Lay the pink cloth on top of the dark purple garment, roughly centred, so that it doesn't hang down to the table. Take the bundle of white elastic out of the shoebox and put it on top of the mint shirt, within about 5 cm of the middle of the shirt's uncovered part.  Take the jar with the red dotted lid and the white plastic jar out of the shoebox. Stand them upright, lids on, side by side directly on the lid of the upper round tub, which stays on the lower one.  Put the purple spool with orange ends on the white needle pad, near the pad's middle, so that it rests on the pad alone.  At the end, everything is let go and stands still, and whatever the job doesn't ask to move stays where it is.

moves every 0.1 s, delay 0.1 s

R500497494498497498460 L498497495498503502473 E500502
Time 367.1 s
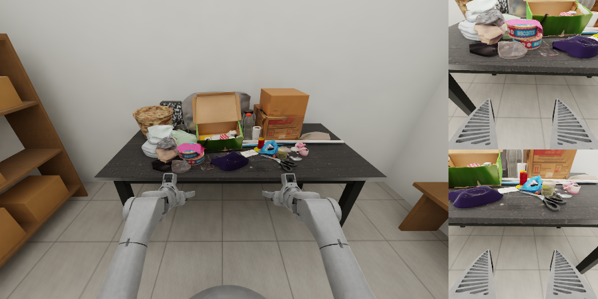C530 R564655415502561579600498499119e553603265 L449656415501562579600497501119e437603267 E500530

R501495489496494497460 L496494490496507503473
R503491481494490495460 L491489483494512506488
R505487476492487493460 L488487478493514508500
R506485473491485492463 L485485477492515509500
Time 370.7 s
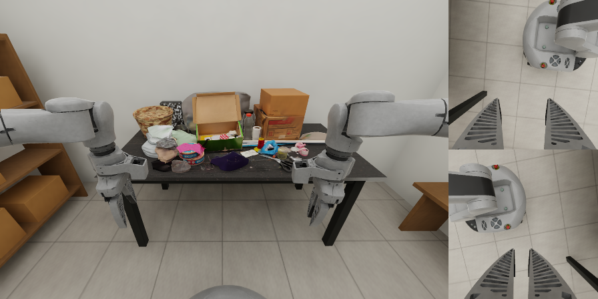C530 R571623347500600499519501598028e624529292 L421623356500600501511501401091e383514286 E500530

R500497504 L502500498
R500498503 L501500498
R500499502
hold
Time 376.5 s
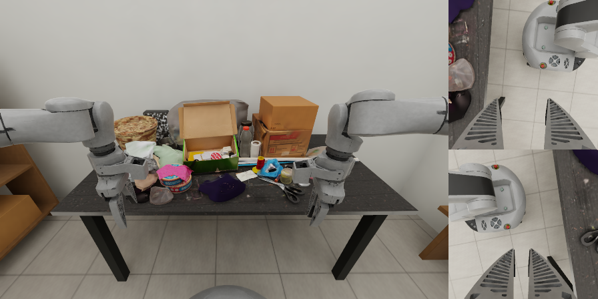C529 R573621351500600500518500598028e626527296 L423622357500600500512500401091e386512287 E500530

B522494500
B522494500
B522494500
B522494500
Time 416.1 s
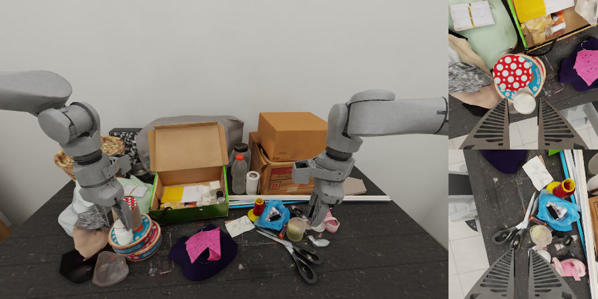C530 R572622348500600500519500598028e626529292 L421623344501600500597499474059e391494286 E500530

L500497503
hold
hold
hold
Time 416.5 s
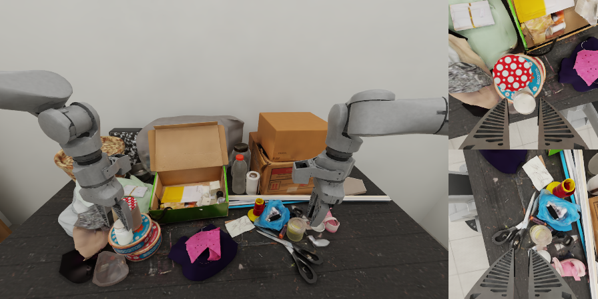C530 R572622348500600500519500598028e626529292 L422622344501600501597499474059e391493286 E500530

hold
hold
hold
R498502501500496500500 L500490501
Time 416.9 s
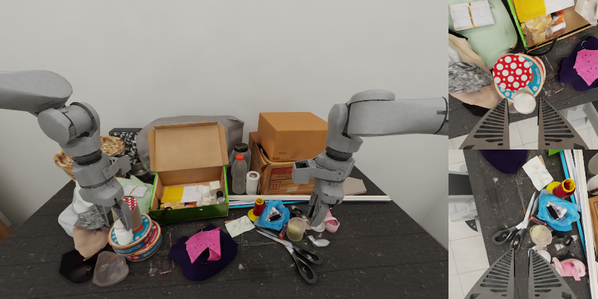C530 R572622348500600500519500598028e626529292 L421622344501600501597499474059e392492286 E500530

R496504502500492500500 L500480500
R492506504500487501500 L499467498
R490508505500483501500 L498458497e508474488
R488511506499479501500e497490505 L493461488e501478478
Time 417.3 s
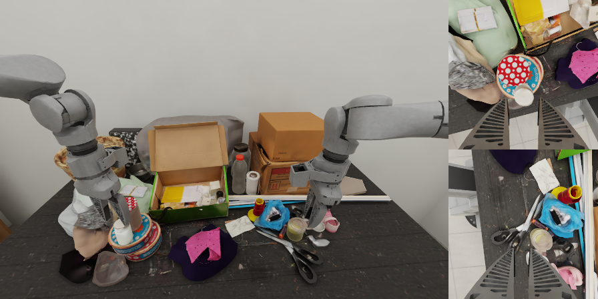C530 R570625349499600500505500600028e625528292 L421614343501600500597499474059e392489283 E500530

R486512507499476501500e496489507 L488465481
R483508513501474502500 L491477480
R484511508500474502500 L495485486
R485514505499475502500 L499493492
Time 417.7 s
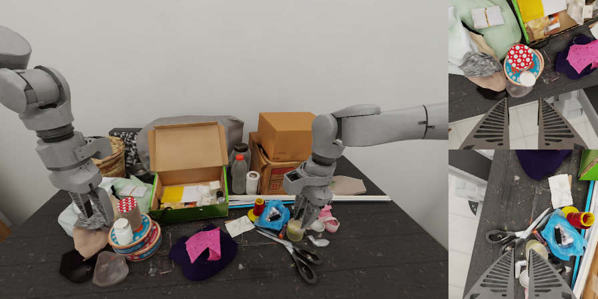C530 R564630352498600499467500594028e623526295 L416603335501600500597500474059e390484274 E500530

R486516503499475501500 L502496498
R487517502499474501500e490494514 L502499498e503495501
R487518501498474501500e488493516 L501500498e503495501
R487512508500475502500 L499498502
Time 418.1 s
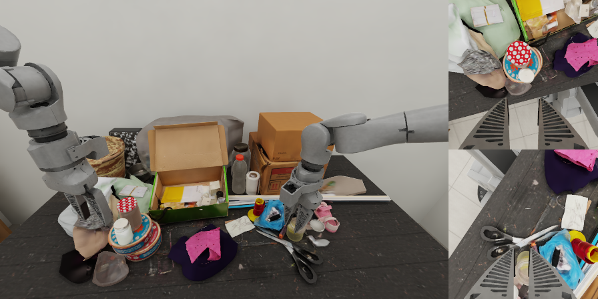C530 R559637353497600496436501577028e620527300 L416602334501600501597499474059e390483271 E500530

R490514506500476501500
R491528501499484500500
R490537500499492500500
R495535497498497500500
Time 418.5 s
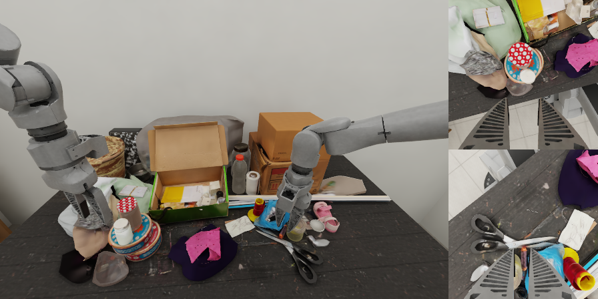C530 R555646357497600496420500560028e616528305 L416602334501600501597499474059e390483271 E500530

R499529496
R500516497
R500507497e498498502
R501503499
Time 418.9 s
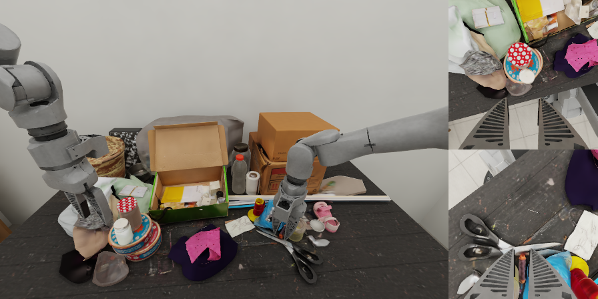C530 R555653355497600494419501559028e613532307 L416602334501600501597499474059e390483271 E500530

R499499502
hold
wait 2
R501505503
R502511506501500501500
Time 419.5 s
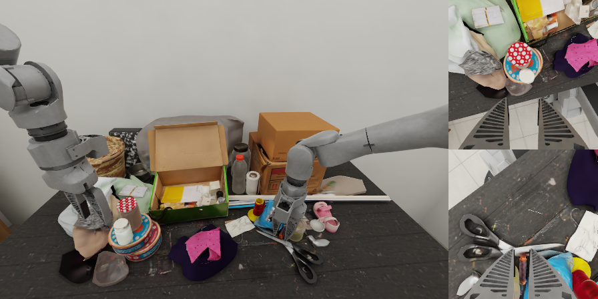C530 R555653357497600495419500559028e613532308 L416602334501600501597499474059e390483271 E500530

R504514505
R506513504
R506512504
R506511504
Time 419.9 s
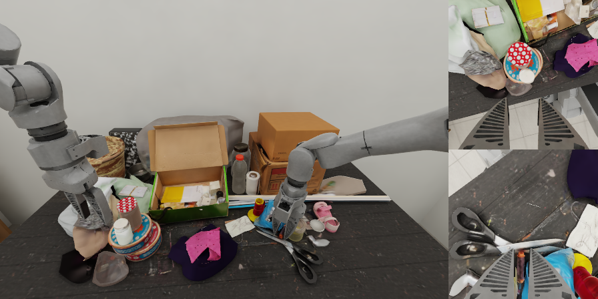C530 R556657359496600495420499559028e612533308 L416602334501600501597499474059e390483271 E500530

R504508502
R501504500
R500503499
R501502499
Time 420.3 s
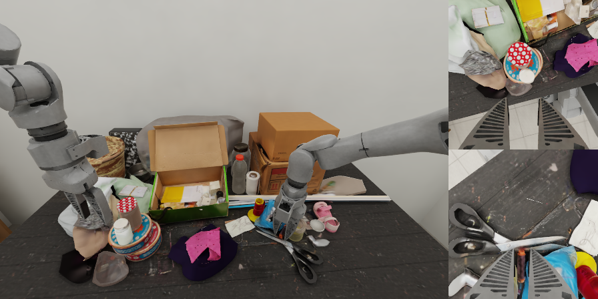C530 R557659360496600495419499559028e612534308 L416602334501600501597499474059e390483271 E500530

R501502499
R501502499
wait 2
R500501500500500500481
R500500500500500500481
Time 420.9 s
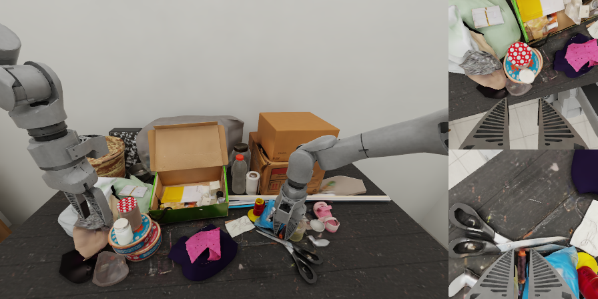C530 R557659360496600495419500559022e612534308 L416602334501600501597499474059e390483271 E500530

R500500500500500500493
R500500501500500500495
R500500500500500500495
R500500500500500500495
R498493501500500500504
R497486501
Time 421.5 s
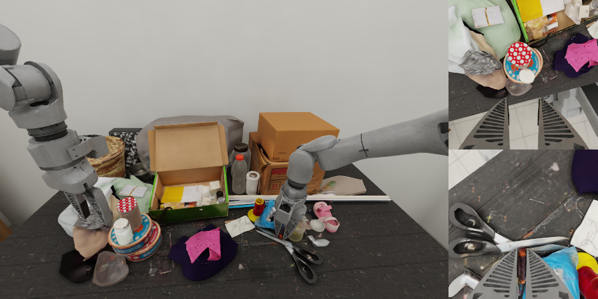C530 R557659360496600495419500559015e612534308 L416602334501600501597499474059e390483271 E500530

R492476499
R488470496
R479469498500499500500
R472471500500498500500
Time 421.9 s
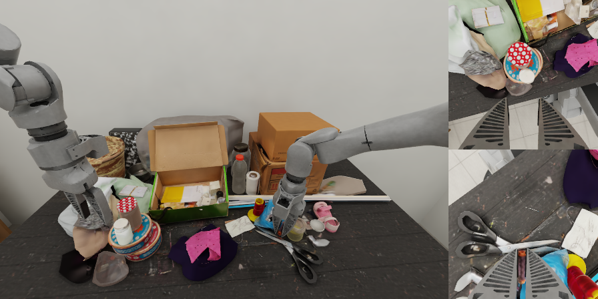C530 R552649358496600494419500558015e610530310 L416602334501600501597499474059e390483271 E500530

R457483506500493500500
R447494512500488500500
R441502512500486500500
R439505510499486500500
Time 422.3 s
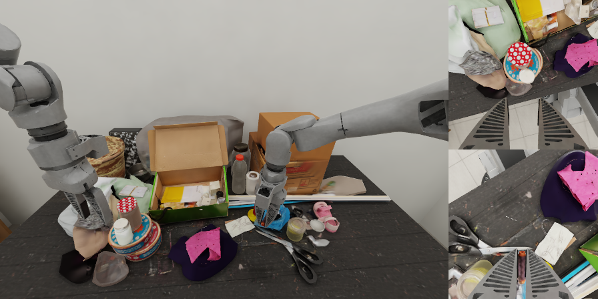C530 R533644363496600495412499547015e599530317 L416602334501600501597499474059e390483271 E500530

R450515507499489500500
R462524504499492499500e457515513
R481526501499495499500e473512507
R492522498
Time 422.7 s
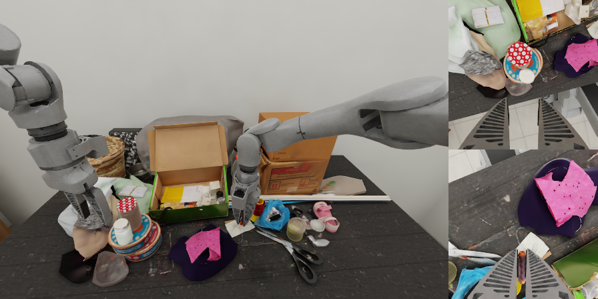C530 R518650366497600495407500537015e584535324 L416602334501600501597499474059e390483271 E500530

R499518497
R501515498
R501508498
R501504498
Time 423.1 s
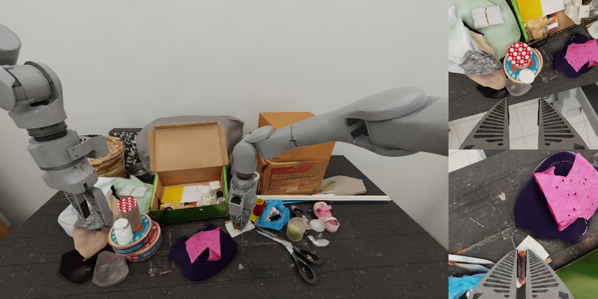C530 R517656366497600494407500536015e581538324 L416602334501600501597499474059e390483271 E500530

R501502499
R501501499
hold
R502501500
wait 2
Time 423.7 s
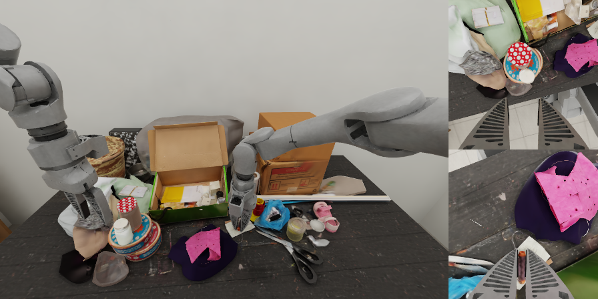C530 R517657366498600494407500536015e581538324 L416602334501600501597499474059e390483271 E500530

R500500500500500500518
R500500500500500500518
R500500500500500500512
hold
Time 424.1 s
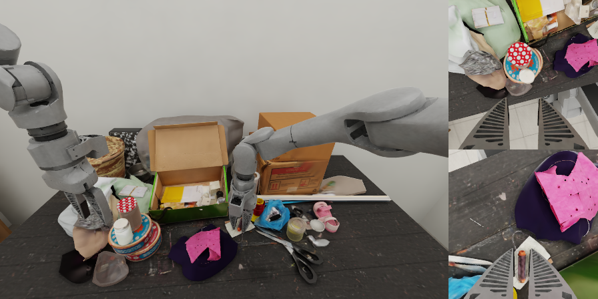C530 R517657366498600494407500536031e581538324 L416602334501600501597499474059e390483271 E500530

hold
hold
hold
R500489500
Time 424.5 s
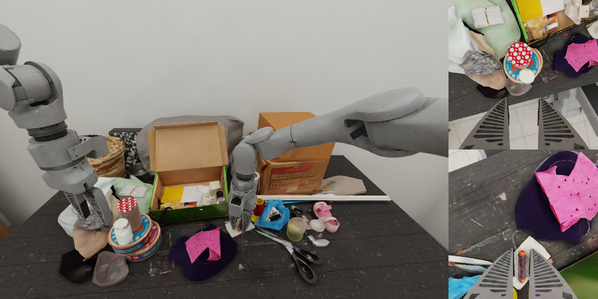C530 R517657366498600494407500536031e581537324 L416602334501600501597499474059e390483271 E500530

R500477500
R501458499
R500445498
R501443493
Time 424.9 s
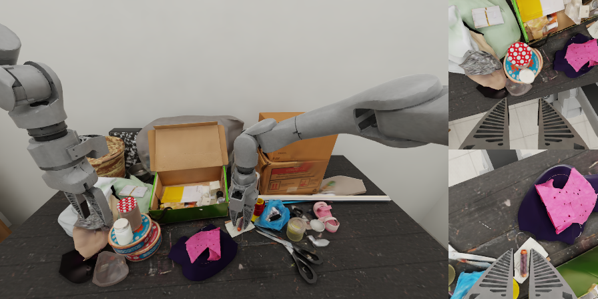C530 R517644363498600493406501535031e584530324 L416602334501600501597499474059e390483271 E500530

R503446488
R503458489e512461494
R502469494e507465495
R501482500
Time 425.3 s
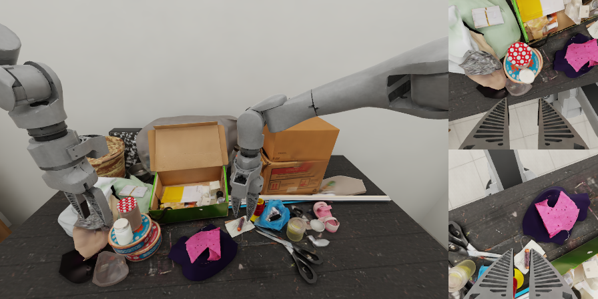C530 R518628358498600493407501536031e589518322 L416602334501600501597499474059e390483271 E500530

R499492502
R500497501
R500498501
R500498501
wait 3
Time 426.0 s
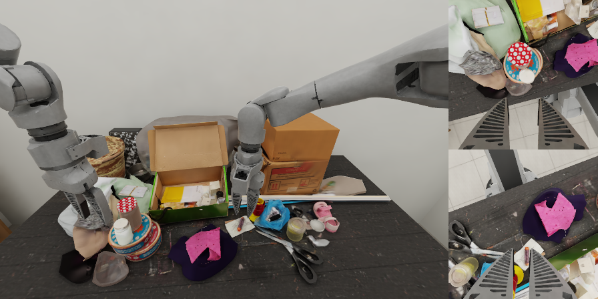C530 R518626358498600494407500536031e590515322 L416602334501600501597499474059e390483272 E500530

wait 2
L510501508500500500529
L520502516500500500529
L536504525499500500516
L545506532
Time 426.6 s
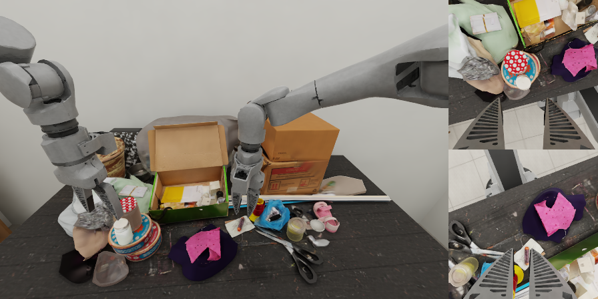C530 R518626358498600494407500536031e590514322 L425601341502600502597499474087e397479280 E500530

L549508536
L550509538
L551512540
L551515540499500499500
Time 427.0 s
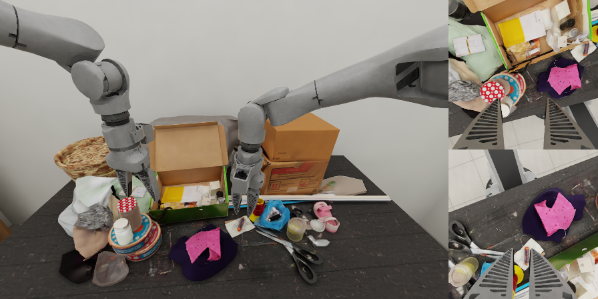C530 R518626358498600494407500536031e590514322 L443602356502600502597499474087e411475296 E500530

L549523540501497492500
L547529540502494486500e514527528
L543534540502493484500e506533526
L544536540503493484500
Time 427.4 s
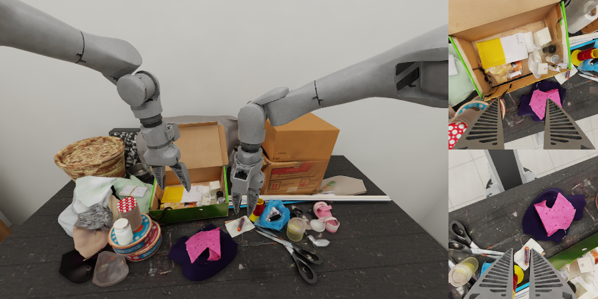C530 R518626358498600494407500536031e590514322 L466611375519598505596483480087e423484311 E500530

L535545529502495489500
L528551520501497494500
L519543509499499497500
L512533502e504525511
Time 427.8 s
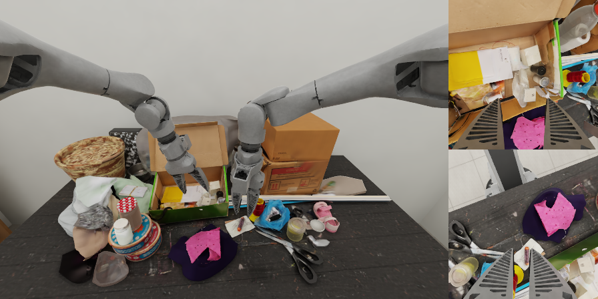C530 R518626358498600494407500536031e590514322 L477628385529595509595472484087e426496318 E500530

L506517500e499514505
L500509498
L498503500
L499502501
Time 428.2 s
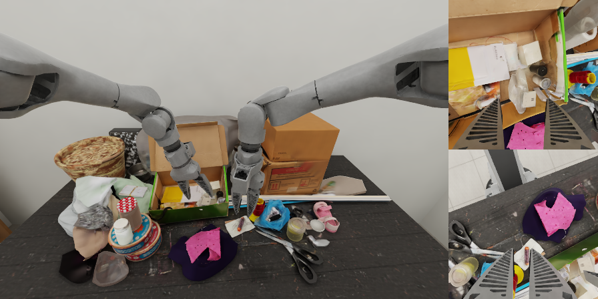C530 R518626358498600494407500536031e590514322 L479632385530595508595472484087e427501321 E500530

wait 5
L502509500501500500495
L504518499501500500495
L505520498499500500494
L505518498
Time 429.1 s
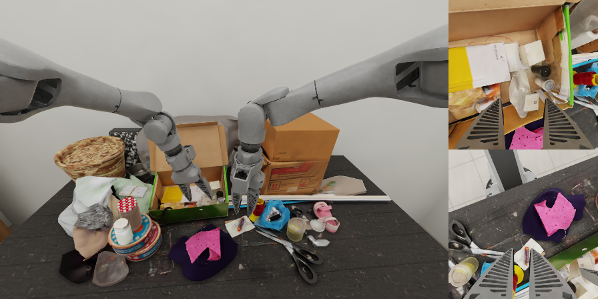C530 R518626358498600494407500536031e590514322 L480637385529595509595472484081e428503321 E500530

L506516499
L506514500
L505508501
L503502500
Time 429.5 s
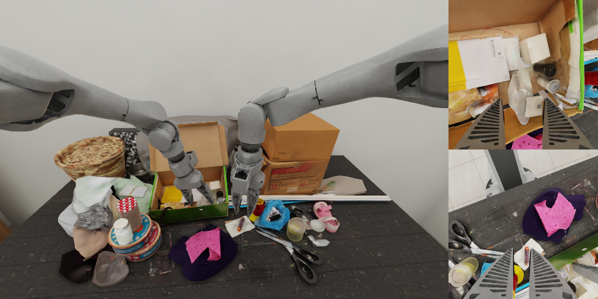C530 R518626358498600494407500536031e590514322 L481643385529595508595473484080e430507323 E500530

L503499500500500499495
L503499500500500499495
L502499500500500500494
L502499500500500500494
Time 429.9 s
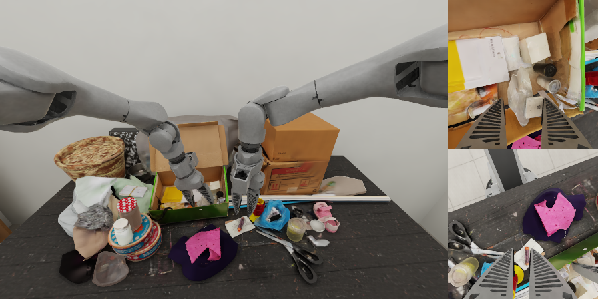C530 R518626358498600494407500536031e590514322 L481643385529595508595473485073e430507323 E500530

L502499500500500500494
L502499500500500500494
L501499500500500500494e496501499
L501499500500500499494e495501499
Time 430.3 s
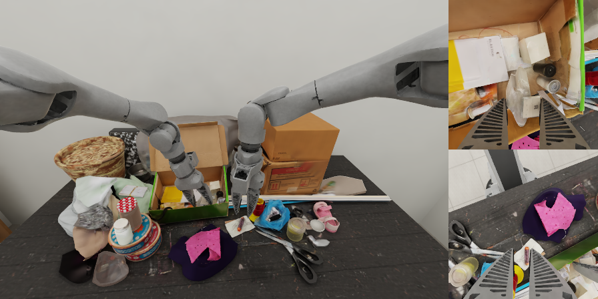C530 R518626358498600494407500536031e590514322 L482642386529595508595473484064e430507323 E500530

L498503497500500500494
L497502498500500501494
L498500501500500500494
L498500501500500500494
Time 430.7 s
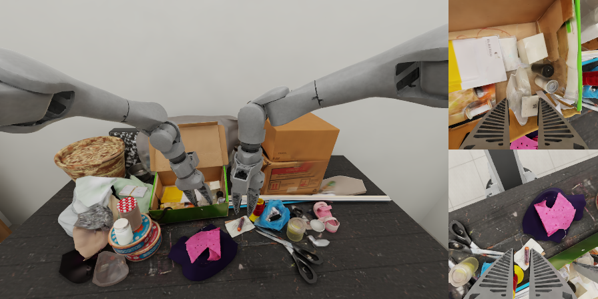C530 R518626358498600494407500536031e590514322 L482643385529595508595472484057e429507323 E500530

L499500500500500500494
L500500500500500500494
L500500501500500500494
L500500501500500500494
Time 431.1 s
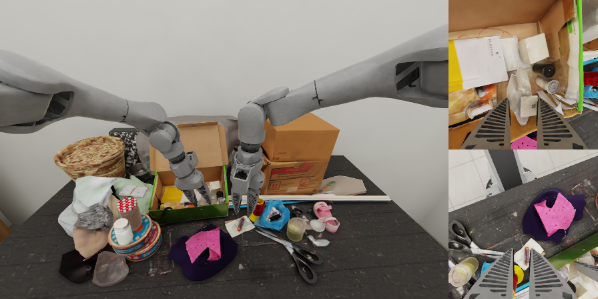C530 R518626358498600494407500536031e590514322 L481643385529595508595472485053e429508323 E500530

L500500500500500500507
hold
hold
L501492501
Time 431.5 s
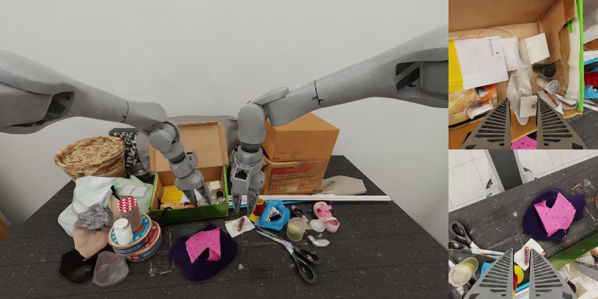C530 R518626358498600494407500536031e590514322 L481643385529595508595472485052e429507323 E500530

L501485502
L503481506
L505481510501500499500
L508488516502501498500
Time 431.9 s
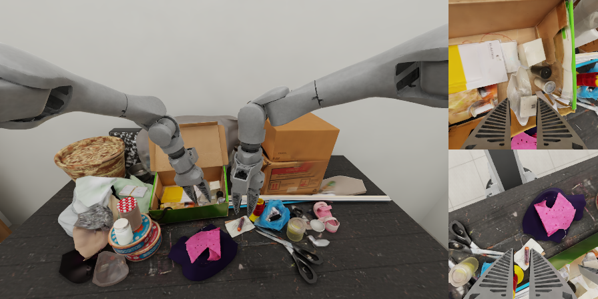C530 R518626358498600494407500536031e590514322 L481638387529595509595473484052e430506323 E500530

L510494520502502498500
L509499521501503498500
L510501520501503498500
L507506512
